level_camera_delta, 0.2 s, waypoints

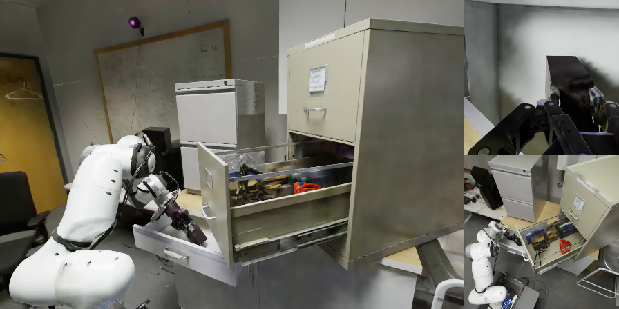R -238 641 994, 63 72 -29, -65 70 30, 36. Camera 586, -1 24 97, 100 5 0

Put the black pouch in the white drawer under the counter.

R506510503499501498464
